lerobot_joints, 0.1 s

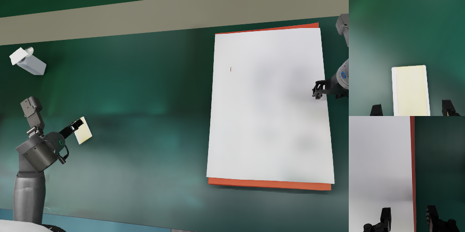R joints 81 59 -104 -81 131 57 -30, 448 -317 101, 7 14 -99, 3 -99 -14, 39. L joints 17 21 -13 -117 -73 51 62, 354 420 78, 47 33 -82, 58 -82 0, 66. Camera 153 -188 870, 28 31 -91, 10 -95 -29
{"right_j1.pos": 80.8, "right_j2.pos": 58.6, "right_j3.pos": -104.1, "right_j4.pos": -80.6, "right_j5.pos": 130.6, "right_j6.pos": 56.5, "right_j7.pos": -29.8, "right_grip.pos": 54, "left_j1.pos": 17.4, "left_j2.pos": 21.1, "left_j3.pos": -12.8, "left_j4.pos": -117.2, "left_j5.pos": -73.0, "left_j6.pos": 51.3, "left_j7.pos": 62.4, "left_grip.pos": 91}

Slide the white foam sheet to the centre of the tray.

{"right_j1.pos": 83.8, "right_j2.pos": 66.2, "right_j3.pos": -102.2, "right_j4.pos": -87.0, "right_j5.pos": 129.0, "right_j6.pos": 56.4, "right_j7.pos": -28.3, "right_grip.pos": 55, "left_j1.pos": 17.4, "left_j2.pos": 21.1, "left_j3.pos": -12.8, "left_j4.pos": -117.2, "left_j5.pos": -73.0, "left_j6.pos": 51.3, "left_j7.pos": 62.4, "left_grip.pos": 91}
